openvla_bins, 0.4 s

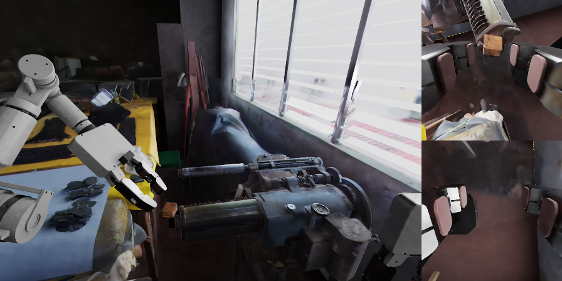R 450 373 493, 1 92 38, 100 1 -5, 101. L -174 183 643, 66 73 18, -16 37 -91, 75. Base. Head 0 23. Camera 614, -1 -92 -38

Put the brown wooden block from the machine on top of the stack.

128 129 128 128 128 128 255 132 132 127 128 130 129 186 128 128 128 128 128
